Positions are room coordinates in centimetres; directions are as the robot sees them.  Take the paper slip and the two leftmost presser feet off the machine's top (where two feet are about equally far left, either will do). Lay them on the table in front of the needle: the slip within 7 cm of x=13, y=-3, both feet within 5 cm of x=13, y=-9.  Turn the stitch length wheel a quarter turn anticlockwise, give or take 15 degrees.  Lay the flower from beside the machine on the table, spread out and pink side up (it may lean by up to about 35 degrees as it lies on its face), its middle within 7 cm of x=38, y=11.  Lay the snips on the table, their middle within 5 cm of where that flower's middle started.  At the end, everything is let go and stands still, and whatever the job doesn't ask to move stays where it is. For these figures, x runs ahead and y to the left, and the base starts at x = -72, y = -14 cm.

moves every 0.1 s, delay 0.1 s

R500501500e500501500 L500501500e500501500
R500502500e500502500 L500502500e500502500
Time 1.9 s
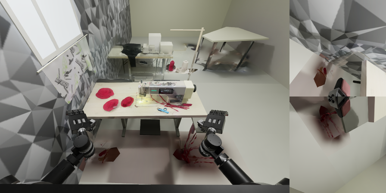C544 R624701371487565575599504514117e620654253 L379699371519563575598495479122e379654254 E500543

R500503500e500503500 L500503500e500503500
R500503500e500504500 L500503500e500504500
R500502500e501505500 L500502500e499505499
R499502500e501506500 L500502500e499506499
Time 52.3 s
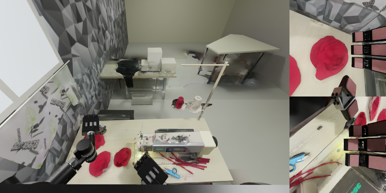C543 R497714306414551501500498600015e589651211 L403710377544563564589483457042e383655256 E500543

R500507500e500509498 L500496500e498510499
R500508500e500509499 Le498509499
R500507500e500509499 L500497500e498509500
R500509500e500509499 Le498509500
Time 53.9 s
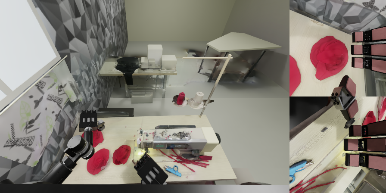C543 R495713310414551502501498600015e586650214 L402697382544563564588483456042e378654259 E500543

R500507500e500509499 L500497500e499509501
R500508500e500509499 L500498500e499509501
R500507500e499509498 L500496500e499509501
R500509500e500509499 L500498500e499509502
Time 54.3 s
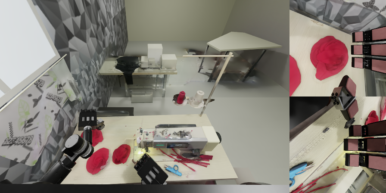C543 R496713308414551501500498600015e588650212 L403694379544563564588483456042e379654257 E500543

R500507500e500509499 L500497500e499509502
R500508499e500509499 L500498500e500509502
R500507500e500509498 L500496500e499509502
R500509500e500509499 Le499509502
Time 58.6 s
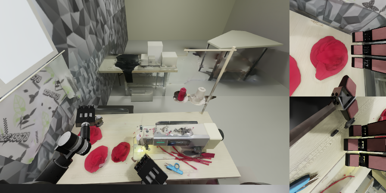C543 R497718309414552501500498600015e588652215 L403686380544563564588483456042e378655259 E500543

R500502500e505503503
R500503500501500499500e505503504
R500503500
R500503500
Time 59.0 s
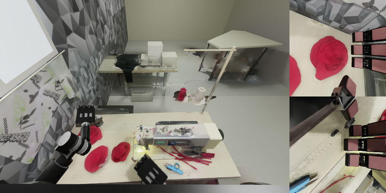C543 R497718309415552502500497600015e589652216 L403686380544563564588483456042e378655259 E500543

R500502500
R500500501500500500513
R500500501500500500513
R500500500500500500510
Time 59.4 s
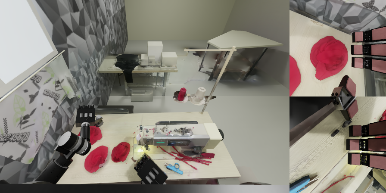C543 R497719309415552502500497600025e589652216 L403686380544563564588483456042e378655259 E500543

R500500500500500500505
hold
hold
hold
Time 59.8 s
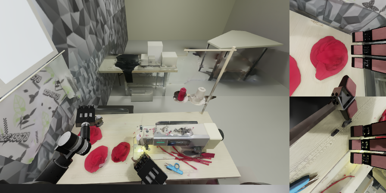C543 R497719309415552502500497600033e589652216 L403686380544563564588483456042e378655259 E500543

hold
R500486498
R500472497
R505465496499500500500
R510462496498500500500
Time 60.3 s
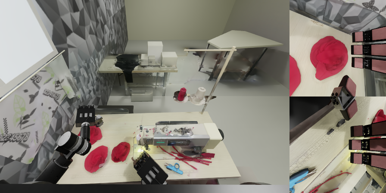C543 R497711308415552501501498600033e592652211 L403686380544563564588483456042e378655259 E500543

R518458496497500500508
R525455497495501499508
R528453497495501499507
R527452497496500499505
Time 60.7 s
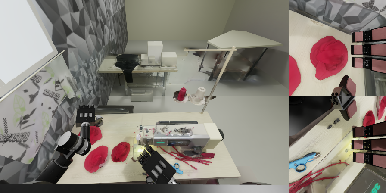C543 R505692307414551498502507600043e610653210 L404686380544563564588483456042e378655259 E500543

R527454497497499498507e582504595
R529455496496498498506e554493570
R526457499494500499507
R525459503494500500505
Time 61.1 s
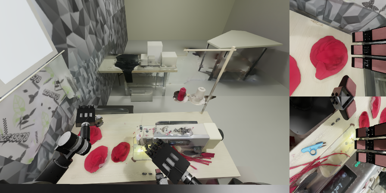C543 R517673305415553494503515599054e639655239 L403686380544563564588483456042e378655259 E500543

R523466510494505501513
R522472516495510501512e492503491
R519478519495513502519e475511467
R519484522493516502515
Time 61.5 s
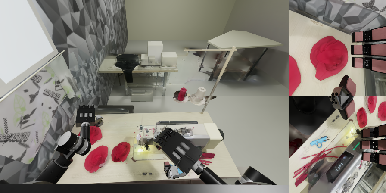C543 R527659311415552499513523597075e641654246 L403686380544563564588483456042e378655259 E500543

R517487525493517502521
R516488528494518503516
R515492527494517502521e454506485
R513494526494517502516e450504485
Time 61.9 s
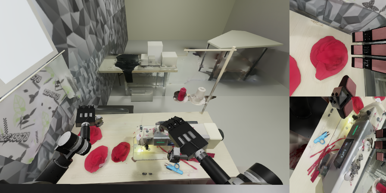C543 R535654322415551516536532588106e625657237 L403686380544563564588483456042e378655259 E500543

R511498524496518503506
R509501522498518502500
R507506520498518502500
R506508520498518502500
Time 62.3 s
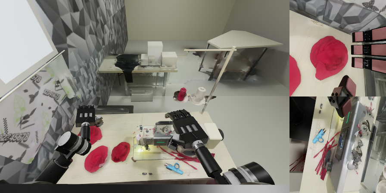C543 R541654333421550537557538573117e605657231 L403686380544563564588483456042e378655259 E500543

R506509519498518502500e452490484
R505509519499517502500e454488489
R505509518498517501500
R506509519498518501500
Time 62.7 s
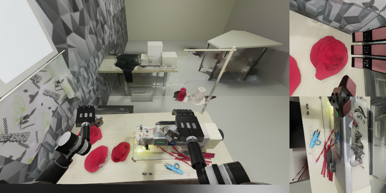C543 R544658341433548556574541554117e586653227 L403686380544563564588483456042e378655259 E500543

R506508520499518502500e474492522
R506508520499518501500e483495533
R503502513500509500500
R499499503
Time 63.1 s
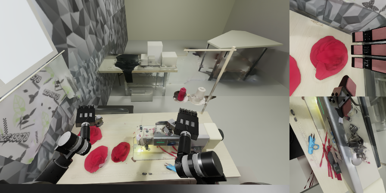C543 R546662349448548570584544533117e576650234 L403686380544563564588483456042e378655259 E500543

hold
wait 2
R503504501
R505508501
R504507500e514506511
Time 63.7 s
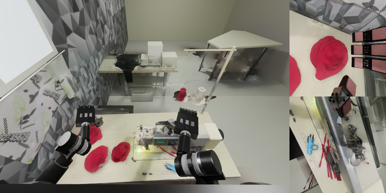C543 R547662350448548570584544533117e576650235 L403686380544563564588483456042e378655259 E500543

R501506500e515507514
R500504502
R500504500
R499502501500493499500
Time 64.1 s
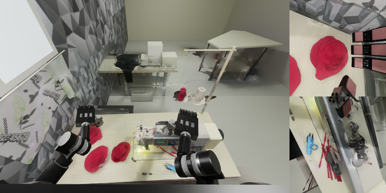C543 R548665350448548570584544533117e582653238 L403686380544563564588483456042e378655259 E500543

R497502502499485499500e536511511
R498502503499483500500e543512514
R498500504501483500500
R497500503501483500500
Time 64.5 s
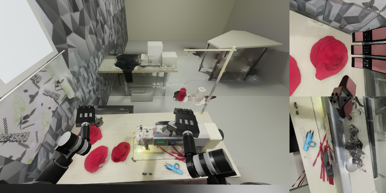C543 R545665351434549557575544550117e594656242 L403686380544563564588483456042e378655259 E500543

R497501502500483500500
R498501502500483500500
R498500502500483499500
R497500502500483499500
